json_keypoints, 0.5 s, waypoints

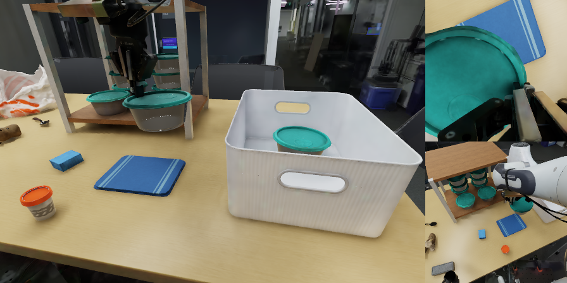R 487 134 206, -2 3 -100, -4 100 3, 8. Camera 174 -316 338, 71 54 -46, 59 -80 -2
{"arm": {"points": [489.3, 130.8, 326.1, 487.5, 119.9, 205.8, 486.4, 148.0, 206.5]}}

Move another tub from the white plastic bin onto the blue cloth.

{"arm": {"points": [445.8, 192.8, 242.3, 447.9, 182.8, 122.3, 444.7, 202.6, 122.3]}}
